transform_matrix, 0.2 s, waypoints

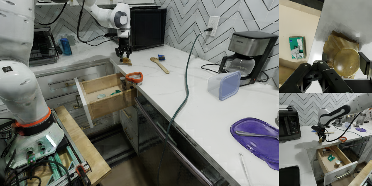R 614 195 34, -3 3 -100, 100 4 -3, 55. Camera 37 -609 404, 55 62 -56, 74 -67 -1
matrix: -0.041 0.999 -0.033 0.614 0.999 0.042 0.029 0.195 0.031 -0.032 -0.999 0.034; gripper: 0.055

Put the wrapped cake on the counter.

matrix: -0.018 1.000 -0.010 0.624 1.000 0.018 0.002 0.195 0.002 -0.010 -1.000 0.022
